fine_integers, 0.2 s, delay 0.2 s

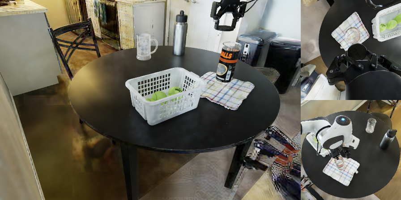R 546 -128 273, -2 1 -100, 43 90 0, 78. Camera 78 645 461, 65 -51 -56, -61 -79 0
54589,-12845,27325,-6908,-30440,-121,7846

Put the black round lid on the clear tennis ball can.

50208,-11958,27265,-7218,-30499,13,3853
